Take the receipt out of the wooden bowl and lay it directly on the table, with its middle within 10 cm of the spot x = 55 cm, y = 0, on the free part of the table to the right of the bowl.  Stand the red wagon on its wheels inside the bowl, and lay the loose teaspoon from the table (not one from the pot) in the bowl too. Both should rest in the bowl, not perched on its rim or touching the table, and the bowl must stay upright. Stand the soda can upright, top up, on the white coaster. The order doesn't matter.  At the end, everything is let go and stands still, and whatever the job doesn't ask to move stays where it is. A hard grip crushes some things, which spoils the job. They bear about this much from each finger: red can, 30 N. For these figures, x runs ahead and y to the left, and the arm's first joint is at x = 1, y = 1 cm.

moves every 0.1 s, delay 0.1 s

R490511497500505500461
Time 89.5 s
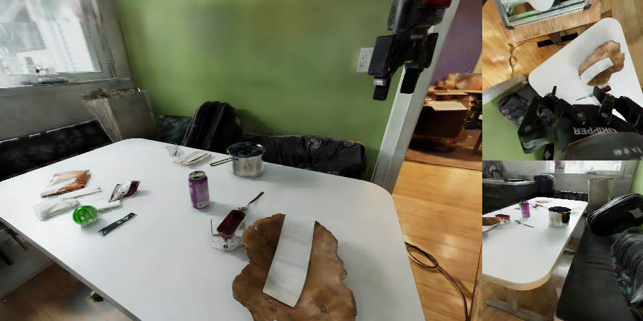C525 R573520353505600503411505454088e659433272

R480522495500510501461
R477525494500511501463
R472531492500513501473
R469533492499515501482
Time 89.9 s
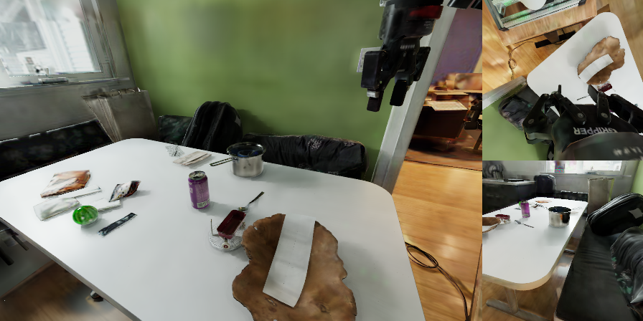C525 R569525352504600503409505460063e656432273

R467535491499517501491
R473528493499514501500
R473529494499515501500
R472530494499516501500
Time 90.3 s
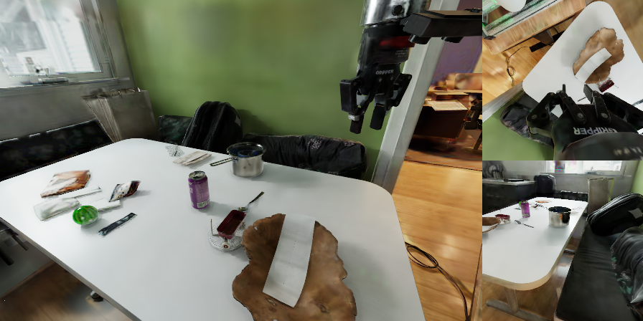C525 R560534349504600503404504472049e650431278

R468533494499517501500
R473527495499514501500
R472528495499515501500
R469528496499516501500
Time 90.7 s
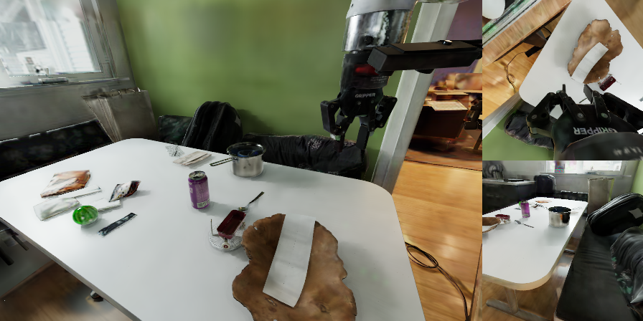C525 R553543347503600502401503485049e643430284

R465531495499517501500
R471525497499514500500
R470527498499514500500
R469528499500515500500
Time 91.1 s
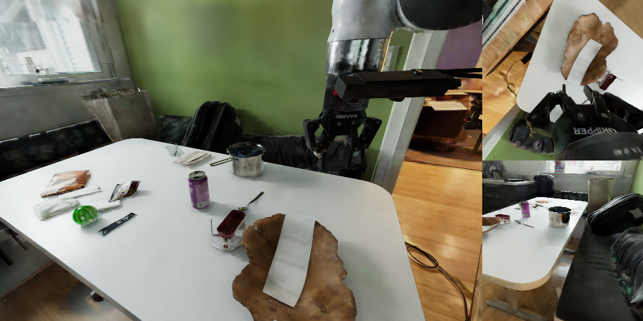C525 R545552344501600501400501499049e636430291

R465532498500517500500
R471526499500514500500
R470529498499514500500
R469531499499515500500
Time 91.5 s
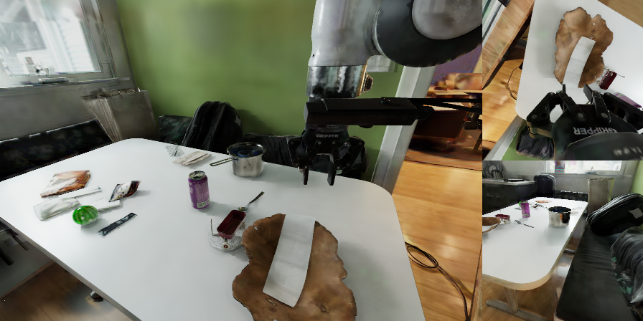C525 R537560343501600501401501513049e629432299

R466534497499517500500
R471529497499513500500
R471532496499514500500
R472536496499515500500
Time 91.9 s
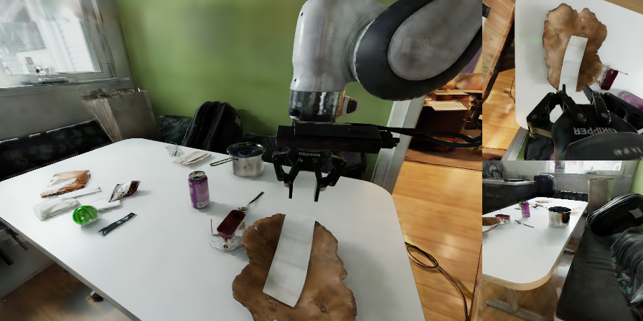C525 R531568342501600501403500525049e622435307

R471540496499517501500
R477533498499513500500
R481536500500508500500
R484538502500505500500
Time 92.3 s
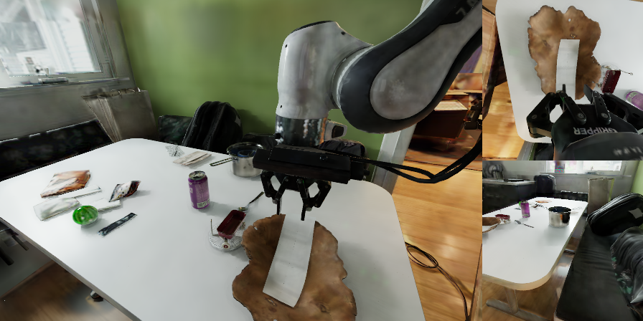C525 R524579340500600499408500539049e613440315

R485539502
R486537501
R488533502
R490528503
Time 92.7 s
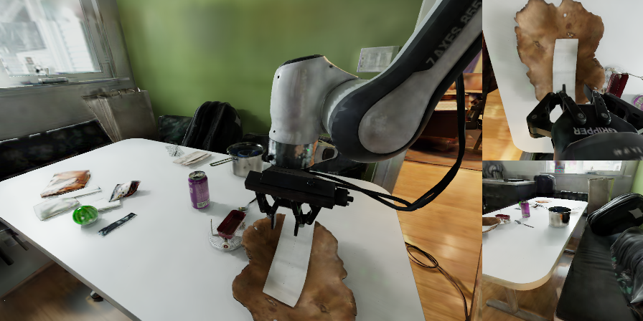C525 R522590339499600499409500541049e607446320

R492522504
R494518504
R495514504
R495512504
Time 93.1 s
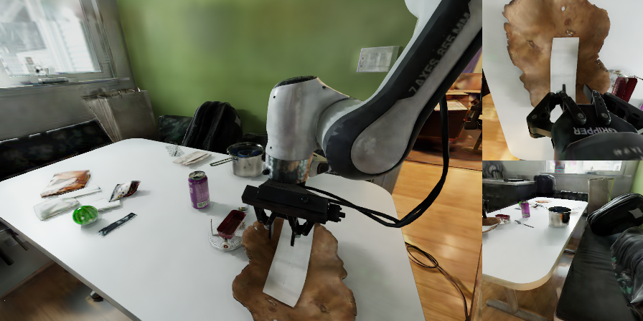C525 R520597339500600498409500541049e603450323

R495511504
R495511504
R496511504
R496508503
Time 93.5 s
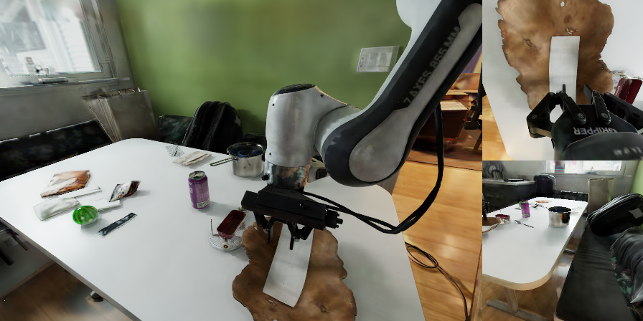C525 R520600339500600498409500541049e601452324

R496506503
R496503504
R496501504
R497501504
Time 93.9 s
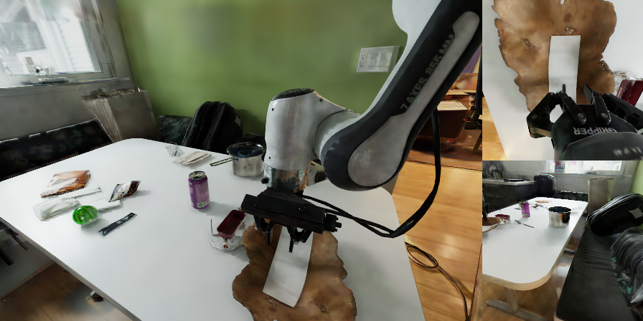C525 R520601339500600498409500541049e600453325

R497501504
R498501503
R498501502
hold
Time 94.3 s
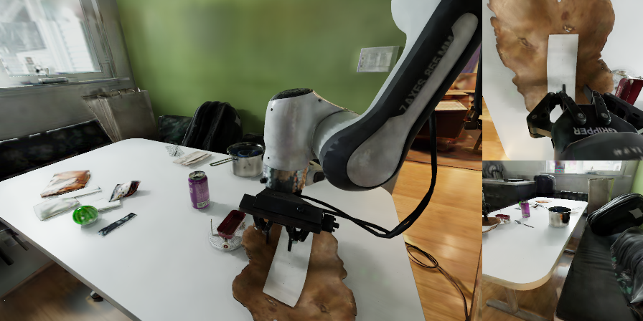C525 R519601340499600499409500542049e600453324

hold
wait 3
R501503500
R501509500
R501513501
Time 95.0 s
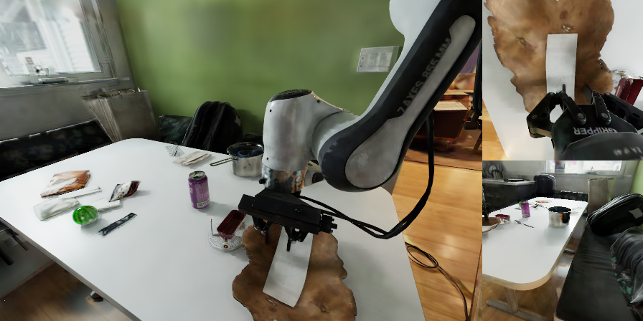C525 R519602340500600500409500542049e599453325

R500516500
R498515500
R497514500
R497510500
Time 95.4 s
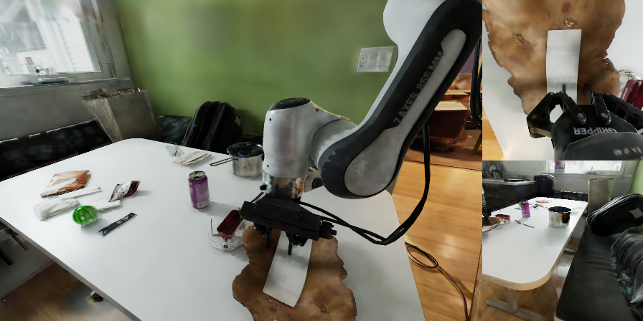C525 R520605340501600500409501542049e598455325

R498508500
R498509500500499501488
R498509500500500501489
R499509500499500501480
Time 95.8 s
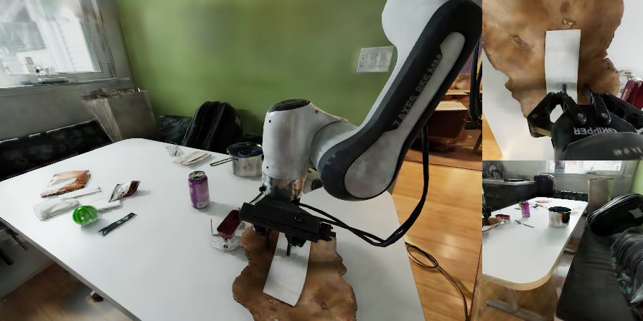C525 R519606340500600500409500542042e597456325

R500511500499500500489
R500512499499500500478
R500512499499500500488
R500511498499500500475
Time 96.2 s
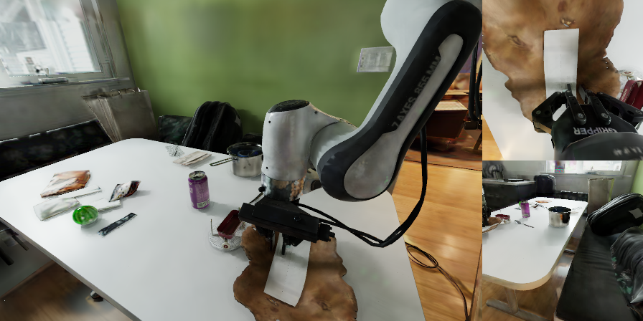C525 R519606341500600501409500542022e597456325

R500511498499500500484
R500510498499500500486
R500509498499500500492
R501492498499500501492
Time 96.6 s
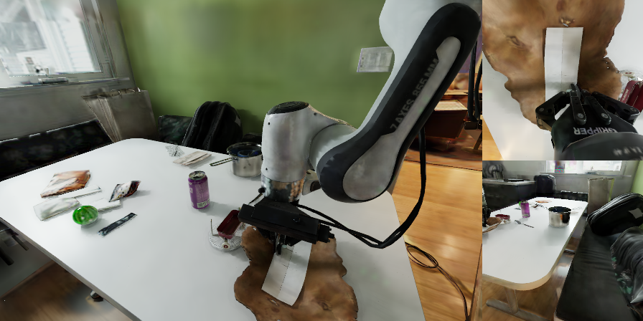C525 R519607341501600501409500542009e596456325

R501475499499500501492
R502452500
R504433501
R510420503
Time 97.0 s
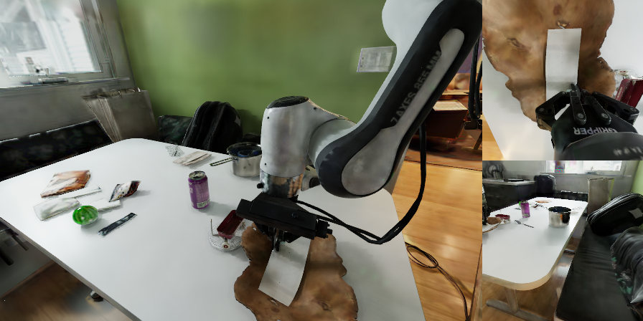C525 R517602341499600501410499543009e598454324

R517415505
R522417505499497499492
R525421504499497498492
R523445501499497498492
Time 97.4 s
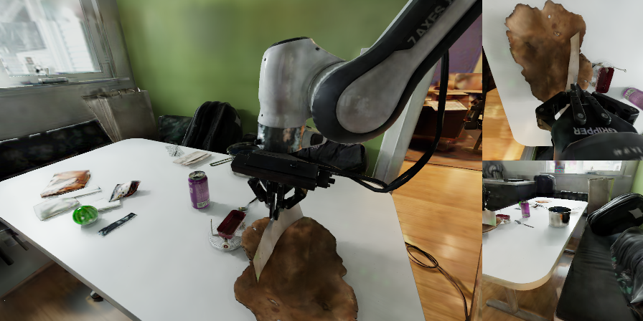C525 R517580344499600501410499544009e608444318

R520469497499497499492
R517490494498497499492
R515503492497497499492
R500500500500500500492
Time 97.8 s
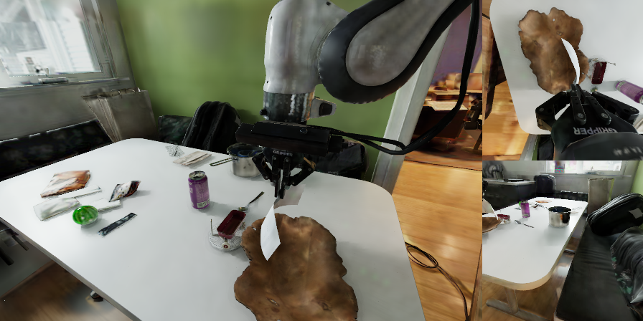C525 R519569346499600503410498544009e615439313

R500500500
hold
hold
hold
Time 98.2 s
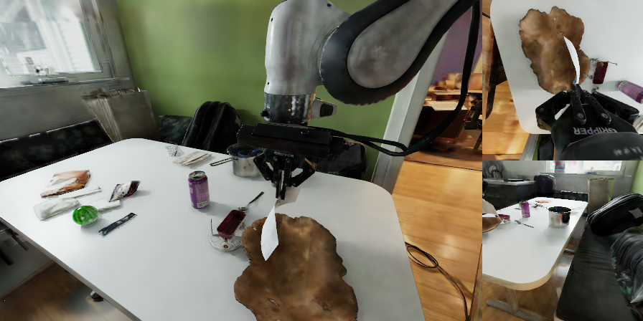C525 R520569346500600503410499544009e615439313

hold
hold
hold
hold
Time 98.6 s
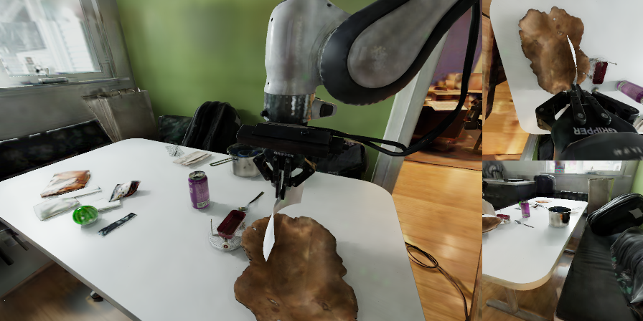C525 R520569346500600503410499544009e615439313

hold
hold
hold
hold
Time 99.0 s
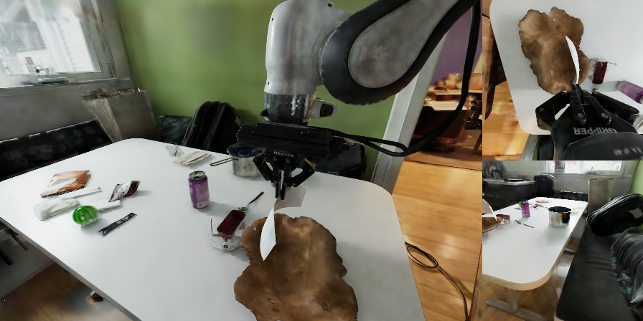C525 R520569346499600503410498544009e615439313

hold
hold
hold
hold
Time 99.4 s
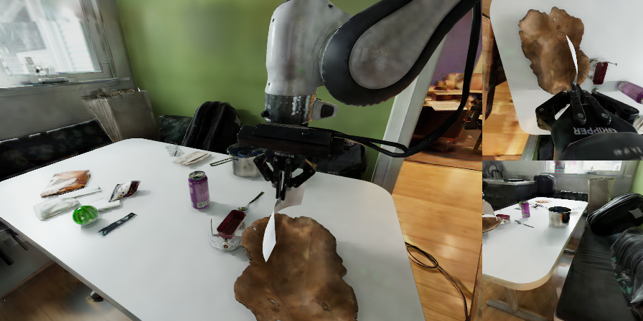C525 R520569345499600503410498544009e615439313

hold
R512499509500501499492
R525499517499503499492
R527499519
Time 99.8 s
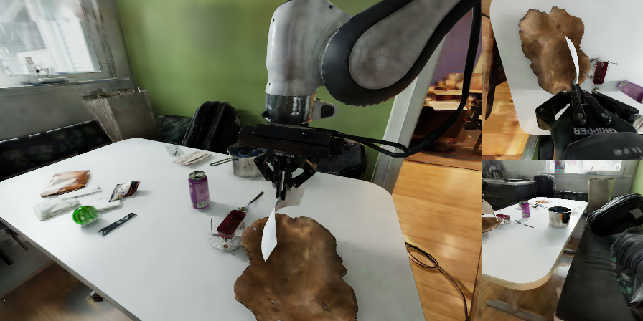C525 R521570346500600502410499545009e615439313

R534497522499503500492
R537495523499502501492
R542494524499503501492
R534493518
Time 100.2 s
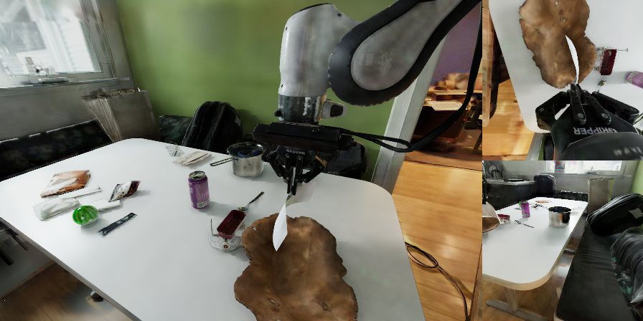C525 R529571353501600502413500549009e618438313

R535493519500502501492
R536494519500502501492
R540495523499502501492
R532495518
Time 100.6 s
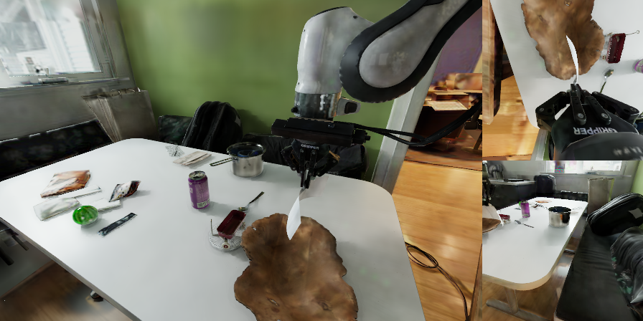C525 R539571360501600502415500552009e622436312

R533497519499501501492
R534499519499502501492
R539501522499503501492
R531500518
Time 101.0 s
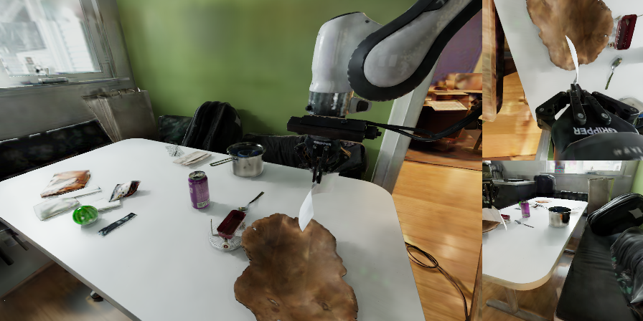C525 R549572366501600501417500555009e625435311

R532502519500502501492
R532505519499502501492
R536509521499502502492
R529506517
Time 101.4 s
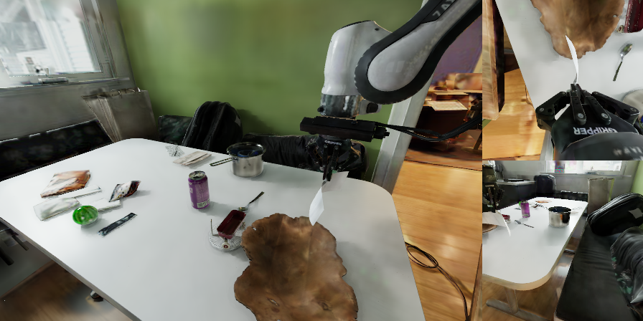C525 R558574372501600501419500559009e627435312

R529510518499502501492
R529514518499502501492
R531519521499503501492
R524517517
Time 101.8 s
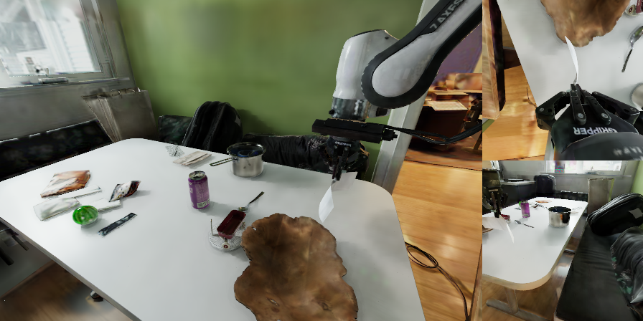C525 R567578378501600501421500562009e628435314

R519521522499502501492
R514525527499502501492
R513528532499502501492
R500529537
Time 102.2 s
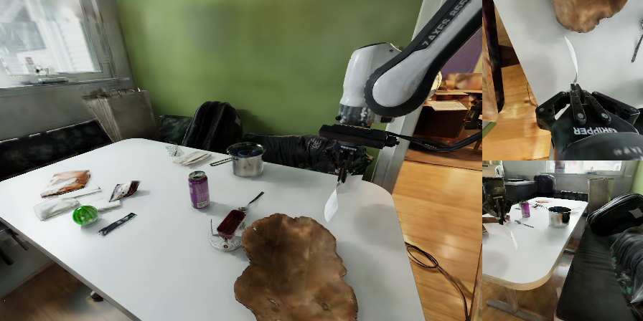C525 R573582382500600501424500565009e628436318

R485528540
R472527541
R475521533
R473523531
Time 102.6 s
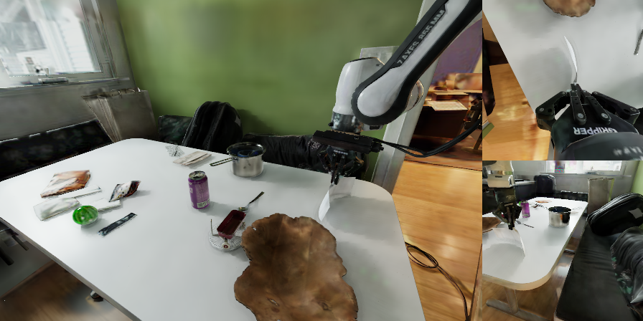C525 R572590392499600500425499566009e624442328

R472525530
R472525529
R472532528
R474538528499500497492
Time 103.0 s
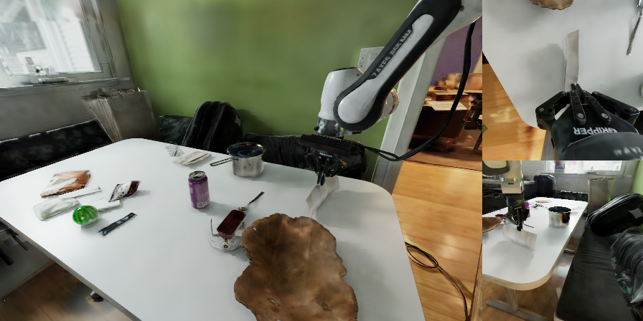C525 R565594398497600501424498565009e620447335

R480534523499500497492
R484535520499500497492
R487535518499500497492
R491525514500500497536
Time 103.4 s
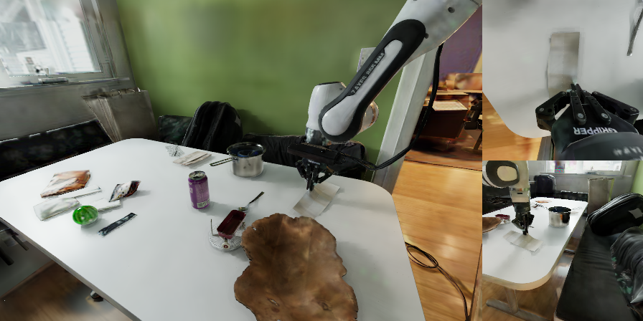C525 R558604404497600499424498565009e614456343

R494517512500501497536
R497509509501501497535
R499503508501500498526
R500501506501500498517
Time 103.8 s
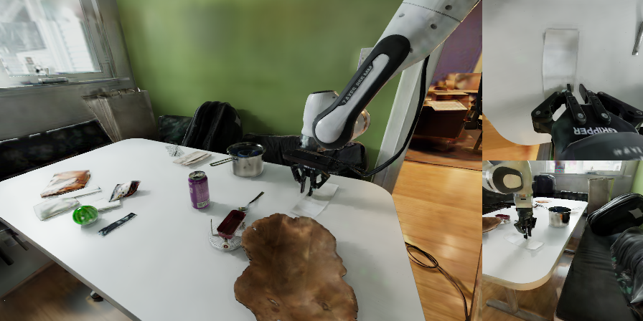C525 R556609405498600499424499565032e612460346

R501501506501500498508
R501502504
R500502502
R500502500
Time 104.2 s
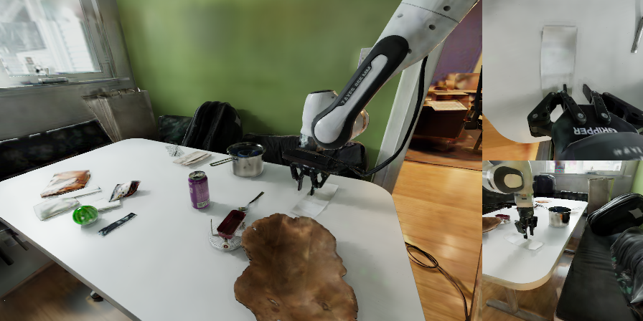C525 R556609407499600500424499565045e611461345

hold
hold
hold
hold
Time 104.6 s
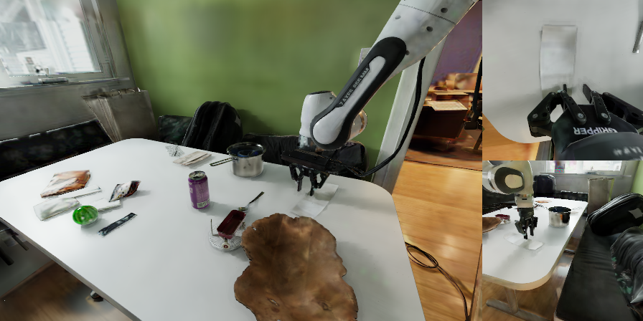C525 R556610407500600500424500565045e610461345

R500482499
R499465498
R492446492
R486430485
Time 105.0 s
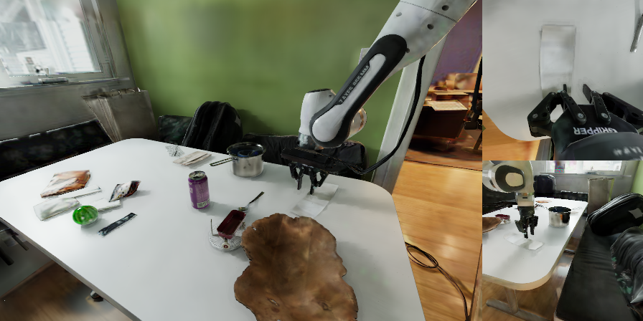C525 R556608407500600500424500565045e610461345

R487442483
R492460482
R500481484
R504495486
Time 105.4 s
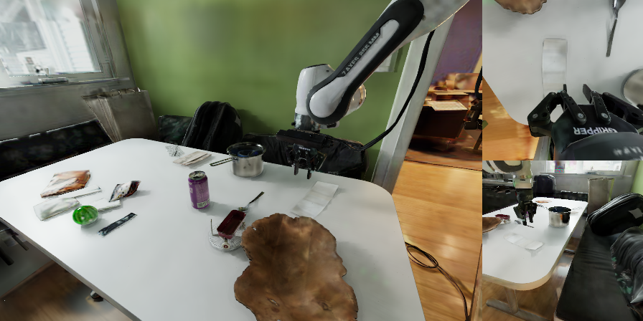C525 R551592407501600501424500565045e613453338

R504499488
R503498490
R501496493
R500495495
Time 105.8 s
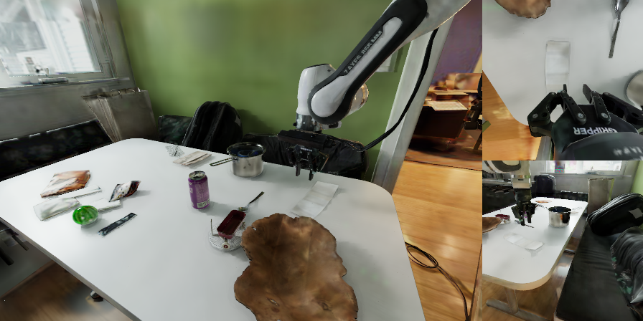C525 R553592405501600500424501566045e613452337

R499495498
R500497500
hold
hold
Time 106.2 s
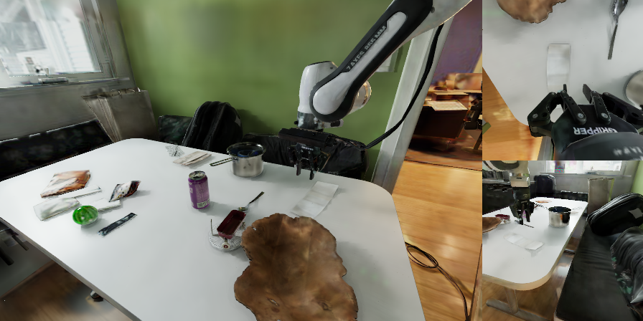C525 R553591403500600500425500566045e614451336

R500502501
R499502501
R498501501
R498501501
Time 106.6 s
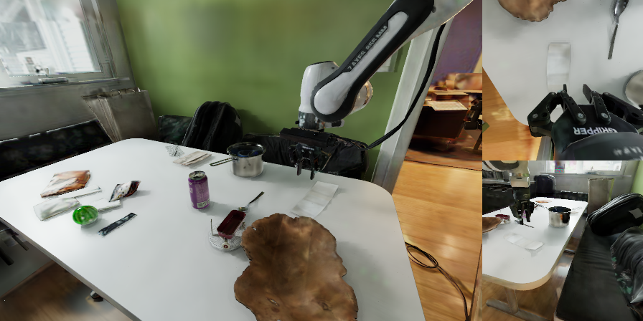C525 R553591403500600500424500565045e615450336

R498501501
R499501501
R499501501
R499501501
R499501501
R499501501
R499501501
R499501501
R499501501
R487501493500499499535
R474502484500499499535
R471502482500499499533
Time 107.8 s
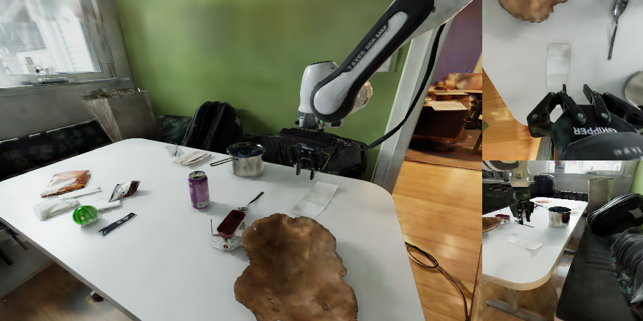C525 R552591403499600500424500565051e614451336

R465502477500499499524
R464502475500500499515
R462502474500500498506
R471502480
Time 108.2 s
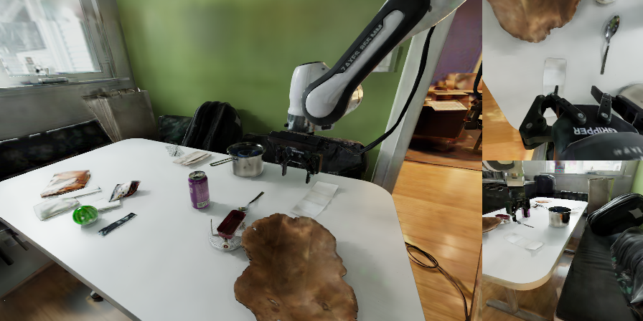C525 R543591397498600500421499562080e611451335

R471502480
R471502480500501497500
R467502477500500497500
R473502482
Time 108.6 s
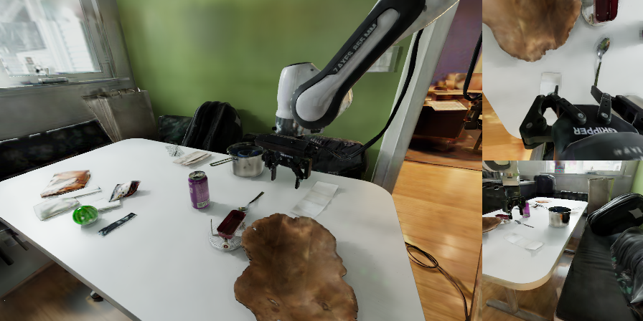C525 R531591389497600499420498560080e607453333

R471502481501500497500
R470503480501500497500
R466503478501500497500
R473503482501501496500
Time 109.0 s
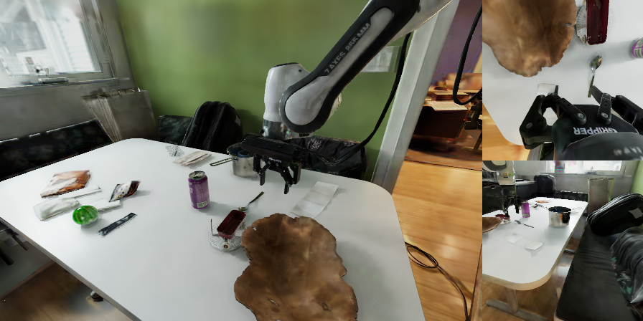C525 R521591382497600499419498558080e603455331

R472503481501501496500
R470503481501501496500
R465502479501500497500
R472502483502500497500
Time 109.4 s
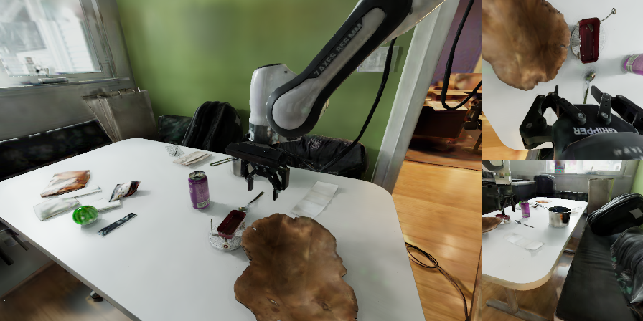C525 R512591375497600498418499557080e598457330

R470503482502500497500
R470503482502501496500
R469503482502501496500
R471503484502501496500
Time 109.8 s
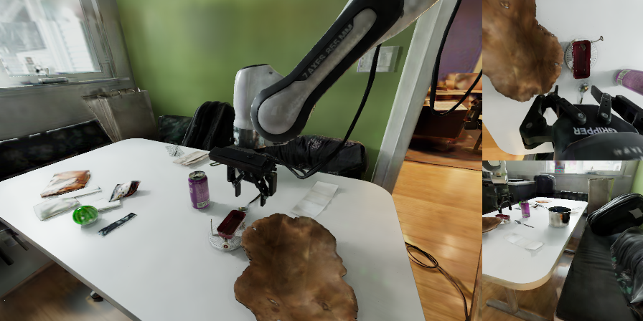C525 R502591369497600498417499555080e594460328

R475503487502501497500
R480504491502501497500
R485503494502501497500
R488503495502501497500
